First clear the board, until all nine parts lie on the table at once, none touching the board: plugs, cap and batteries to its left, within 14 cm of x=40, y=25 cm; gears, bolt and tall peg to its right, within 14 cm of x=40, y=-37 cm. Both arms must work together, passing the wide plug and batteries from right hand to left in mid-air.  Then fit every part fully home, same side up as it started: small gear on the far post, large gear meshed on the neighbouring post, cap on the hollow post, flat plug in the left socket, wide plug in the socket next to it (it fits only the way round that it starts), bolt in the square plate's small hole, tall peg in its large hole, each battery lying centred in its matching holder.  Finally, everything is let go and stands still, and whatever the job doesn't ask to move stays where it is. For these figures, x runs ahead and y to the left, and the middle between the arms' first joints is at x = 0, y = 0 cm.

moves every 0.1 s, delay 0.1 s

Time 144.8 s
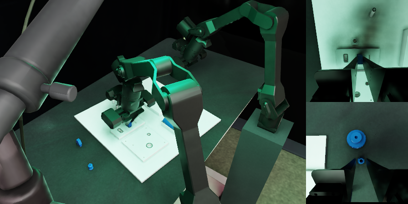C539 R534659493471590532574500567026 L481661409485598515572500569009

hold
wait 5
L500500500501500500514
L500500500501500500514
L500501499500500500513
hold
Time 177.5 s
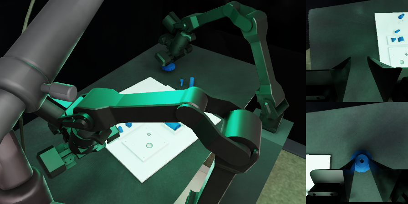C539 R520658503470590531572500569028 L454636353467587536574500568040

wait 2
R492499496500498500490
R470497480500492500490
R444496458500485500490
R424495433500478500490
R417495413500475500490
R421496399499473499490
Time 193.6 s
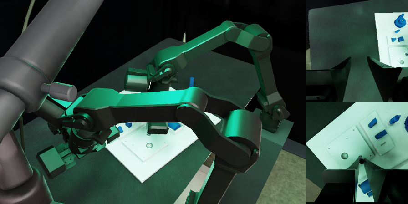C539 R500658398481598497486500599009 L454636353467587536574500568040

R500503500
R500504500
R501505500
R501506500
R501507500
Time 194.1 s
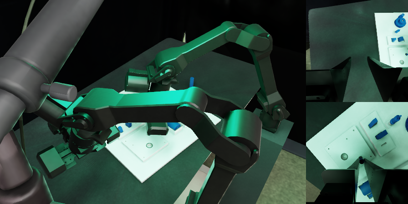C539 R499658398480598497486500599009 L454636353467587536574500568040

R501508500
R501507500
hold
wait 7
R500500500501501500514
R500500501501501500514
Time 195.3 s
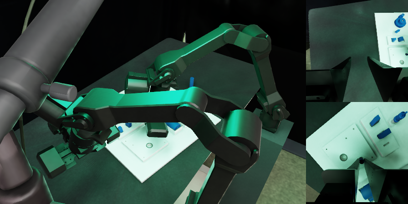C539 R499661398480598497486500599009 L454636353467587536574500568040

R501500500500500500513
hold
hold
hold
hold
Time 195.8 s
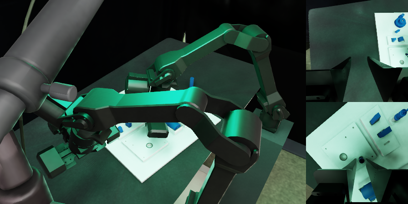C539 R500661398481598498486500599022 L454636353467587536574500568040

R498494500
R498489500
R499488500500500500506
R501489500500500500506
R500493500
hold
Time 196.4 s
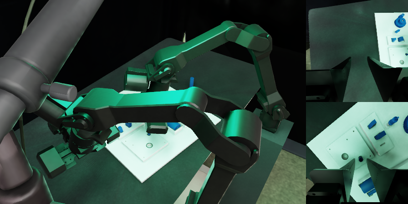C539 R499656398481598498486500599029 L454636353467587536574500568040

hold
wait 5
R501500506500502500500
R503500524500506499500
R508497550500513499500
R515495570500518500500
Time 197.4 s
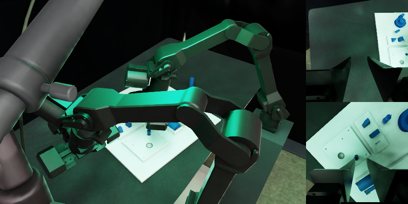C539 R500656404481598499492500600029 L454636353467587536574500568040

R525495583500523500500
R536495589500526500500
R546495588500528501500
R555497583501528500500
R559498571501526500500
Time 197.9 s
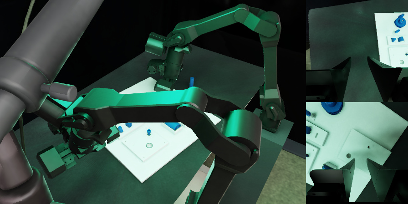C539 R517653446482598507534500594029 L454636353467587536574500568040

R559499557500524500500
R554500544500521500500
R542500530500516500500
R526500516500509500500
R510499506500503501500
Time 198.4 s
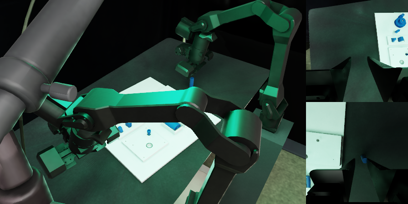C539 R542653469486598513565499576029 L454636353467587536574500568040

R502499501
hold
hold
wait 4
R499505500
R499509501
